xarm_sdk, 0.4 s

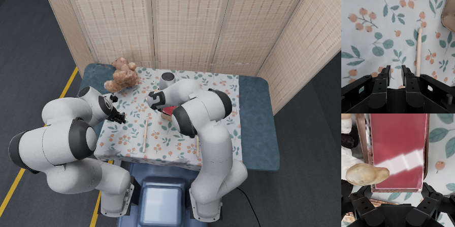R 526 18 67, 4 8 -100, -91 42 0, 83. L 360 266 137, 1 -34 -94, 0 -94 34, 20. Camera -153 -41 1196, 48 1 -88, 4 -100 1
right.set_servo_cartesian([525.6, 18.3, 66.5, -180.0, 5.2, -114.7])
right.set_gripper_position(831)
left.set_servo_cartesian([360.4, 266.1, 136.9, 160.0, -0.4, 0.2])
left.set_gripper_position(204)

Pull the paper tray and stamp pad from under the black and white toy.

right.set_servo_cartesian([525.3, 17.2, 66.9, -180.0, 5.7, -114.2])
right.set_gripper_position(776)
left.set_servo_cartesian([360.4, 266.1, 136.8, 160.0, -0.3, 0.2])
left.set_gripper_position(205)
